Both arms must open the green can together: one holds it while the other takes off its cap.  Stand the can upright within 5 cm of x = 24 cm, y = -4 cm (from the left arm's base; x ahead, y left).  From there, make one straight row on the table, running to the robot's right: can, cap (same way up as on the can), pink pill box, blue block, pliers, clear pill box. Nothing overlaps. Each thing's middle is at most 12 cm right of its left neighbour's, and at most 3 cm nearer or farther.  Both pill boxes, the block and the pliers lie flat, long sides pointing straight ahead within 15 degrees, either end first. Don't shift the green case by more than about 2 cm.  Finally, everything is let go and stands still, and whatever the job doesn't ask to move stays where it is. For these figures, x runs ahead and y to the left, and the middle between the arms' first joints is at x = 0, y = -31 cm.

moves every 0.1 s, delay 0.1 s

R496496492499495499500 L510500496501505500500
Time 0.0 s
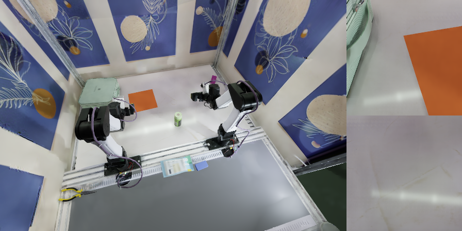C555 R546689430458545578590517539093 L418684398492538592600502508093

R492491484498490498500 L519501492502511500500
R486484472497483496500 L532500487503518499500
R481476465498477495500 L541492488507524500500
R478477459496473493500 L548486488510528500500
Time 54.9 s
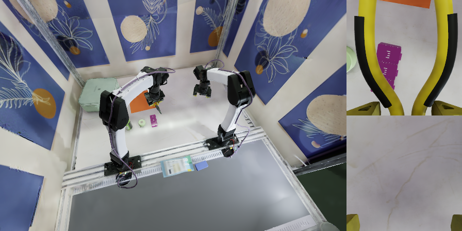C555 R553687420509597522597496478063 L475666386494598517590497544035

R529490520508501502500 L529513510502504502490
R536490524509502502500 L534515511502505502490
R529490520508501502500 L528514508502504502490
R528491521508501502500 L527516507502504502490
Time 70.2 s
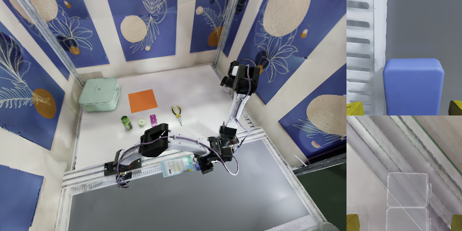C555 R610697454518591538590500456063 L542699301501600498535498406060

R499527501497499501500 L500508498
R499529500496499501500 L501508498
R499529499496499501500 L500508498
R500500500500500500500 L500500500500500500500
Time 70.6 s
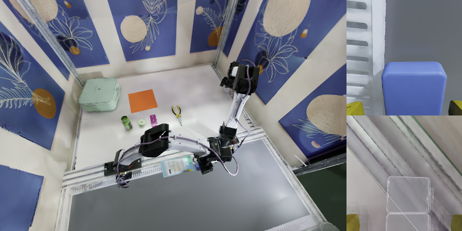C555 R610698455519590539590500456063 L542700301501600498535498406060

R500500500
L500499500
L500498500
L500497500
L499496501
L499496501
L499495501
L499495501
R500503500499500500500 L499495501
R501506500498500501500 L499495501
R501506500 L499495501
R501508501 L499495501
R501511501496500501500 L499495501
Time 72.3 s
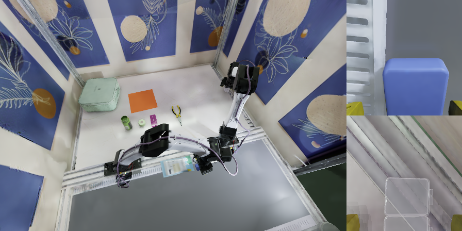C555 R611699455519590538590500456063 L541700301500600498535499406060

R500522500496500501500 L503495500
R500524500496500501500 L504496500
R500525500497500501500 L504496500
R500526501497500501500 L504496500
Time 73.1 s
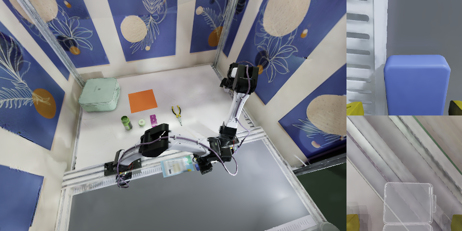C555 R611701456519590539590500456063 L541699301499600498535499406060

R499522497496500501500 L503496500
R499522497496500501500 L503497500
R499522496496500501500 L502498500
R499522496496500501500 L502497500
R499522496496500501500 L502497500
R499522496496500501500 L502497500
R499522497496500501500 L502498500
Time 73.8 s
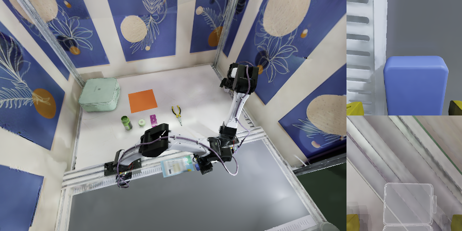C555 R611702456519590539590500456063 L541699301499600498535499406060

R499519496496500501500 L502497500
R499518496496500501500 L502497500
R499518496496500501500 L502498500
R499517496496500501500 L502498500
R499518496496500501500 L502498500
R499518496496500501500 L502498500
R499517496496500501500 L502497500
R499518496496500501500 L502498500
R499517496496500501500 L502498500
R499518496496500501500 L502498500
R499517496496500501500 L502498500
R499518496496500501500 L502498500
R499517496496500501500 L502498500
R499517496496500501500 L502498500
R499518496496500501500 L502498500
R500509498496500501500 L502497500500500499496
R500500500496500501500 L502496500
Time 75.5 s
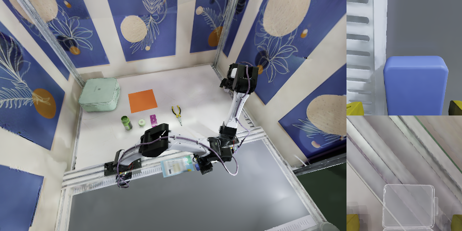C555 R611702456519590539590500456063 L541699301499600498535499406059

R500500500496500501460 L502497500500500499460
R500500500496500501460 L502497500500500499460
R500503500497500501460 L502497500500500499462
R499506498496500501475 L502497500500500499464
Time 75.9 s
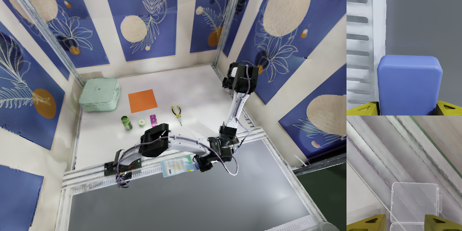C555 R611701456519590538590500456019 L541699301500600498535498406036

R499505498497500501487 L502497500500500499464
R499507497496500501500 L502497500500500499464
R499507498496500501500 L502497500
R499506498496500501500 L501498500
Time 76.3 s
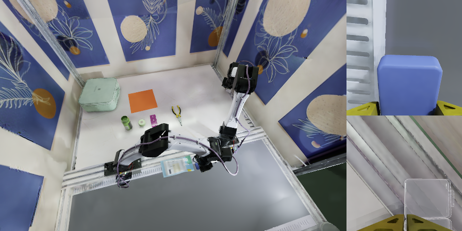C555 R611701456519590538590500456000 L541699301500600498535498406036

R498495497496500501500 L499487502
R497483497496500501500 L498476503500498500490
R485474493497497501500 L490468513500493500490
R473465490498495501500 L481467523500487501490
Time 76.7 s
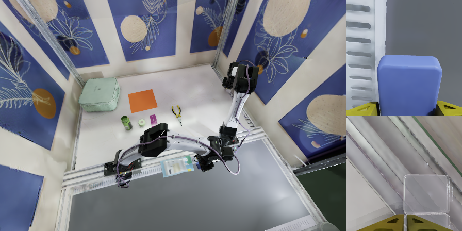C555 R611700456518591537590500456000 L543696301502600498535498406036

R474469491499495501500 L478479522500488503490
R479476494500496500500 L480495515500490506490
R487488495 L483509504500494508490
R492497494 L484515500500496509490
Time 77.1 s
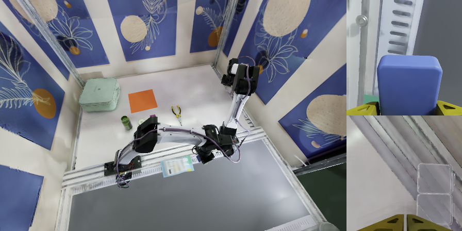C555 R607692455517591538591500459000 L542684308508600499542495409036

R493497494 L486515499500497508490
R493497495 L487515499500497507490
R492497495 L488515499500497507490
R493497495 L488515499500497507490
R493497495 L488515499500497507490
R493497495 L488515499500497507490
R493497495 L488515499500497507490
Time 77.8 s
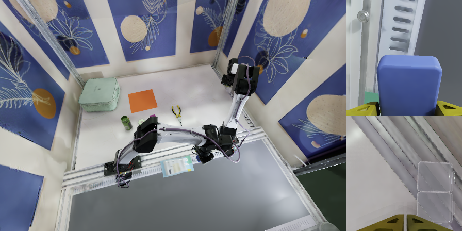C555 R606692454517591537591500459000 L541684308507600499542496410036

R493497495 L489514499500497507490
R493497496 L492511500500498505490
R494496498 L495509500500499504490
R497496499 L496509500500499503490
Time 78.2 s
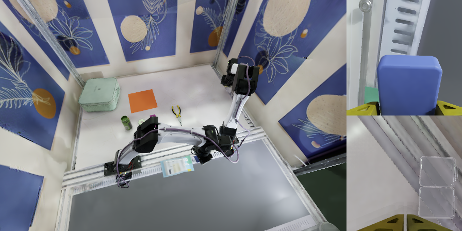C555 R605693453517592536592499460000 L539685308504600498545497411036

R499497499 L497509500500500503490
R499497500 L497509500500500503490
R499497500 L498508500
R499497500 L498508500
R499497500 L497508500
R499497500 L498508500
R499497500 L498508500
R499497500 L498508500
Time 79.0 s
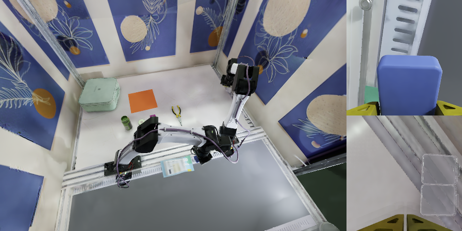C555 R605692453516592536592499460000 L539686308504600498545497411036

L498508500
L498508500
L498508500
L498508500
L498507500
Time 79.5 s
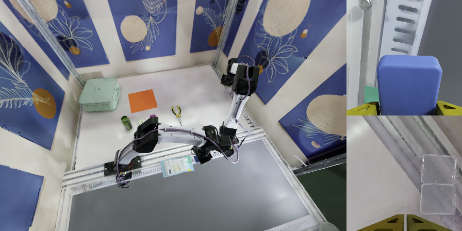C555 R605692453516592536592499460000 L538686308503600498545497411036

L498504500
hold
hold
hold
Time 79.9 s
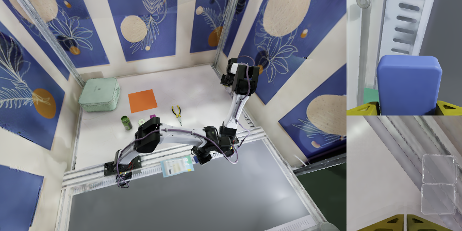C555 R605692453516592536592499460000 L538688308502600498545498411036

R500500500498495501514 L492500511500494501490
R500500500497489502509 L485500521500488500490
R500499501495484502515 L480498532500483500490
R500497504495480502508 L481490541501479496490
R504497506495481501506 L492479538502480491490
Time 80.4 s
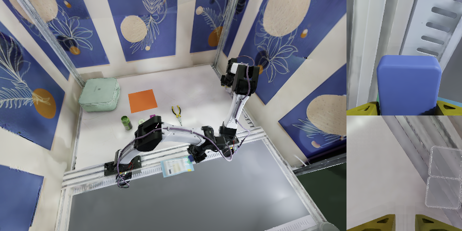C555 R603691452512593534595500468014 L530694313492600497554502416036

R506502504494480501512 L493475536502481489490
R506510501491479501511 L493477536503480489490
R505515499490480502506 L492481534502482490490
R505516499490480502512 L490483537503481491490
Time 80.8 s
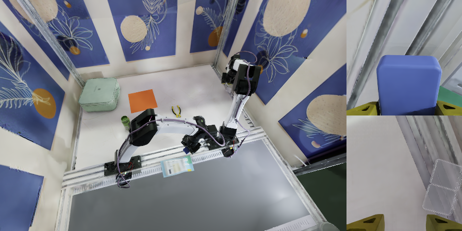C555 R603687453506594534599499486028 L523692324493600497570502428036

R504515498490479502512 L491483538503480491490
R505514499491480501506 L492483534503482491490
R505514499490480501512 L491483537504481491490
R505515498490479501511 L489483538504480492490
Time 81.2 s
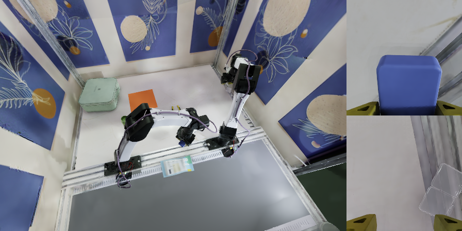C555 R603687453500596528600498504041 L517692334494600496582503443036

R506515498490481501506 L490483535504482492490
R506516496489480501512 L489483538504481492490
R507516496489479501512 L487484539504480492490
R507517496490481501506 L489484536504482492490
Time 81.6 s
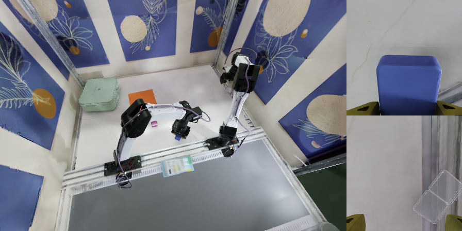C555 R604687454498597523597497522057 L510692345495600496592503460036

R507517494489480500512 L487485537505481493490
R507517494489479500511 L487485538505481493490
R508517495490481500506 L489485535505482493490
R509518494489480499511 L487486538505481493490
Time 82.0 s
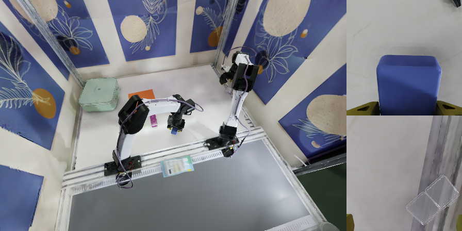C555 R604687454496598517592497540071 L504692355496600496598503479036

R510519493488479498511 L487486541505481493490
R511519494489481498506 L489487538505482494490
R512520492489481497506 L489489541505481494490
R513520491488480496506 L490491543506481494490
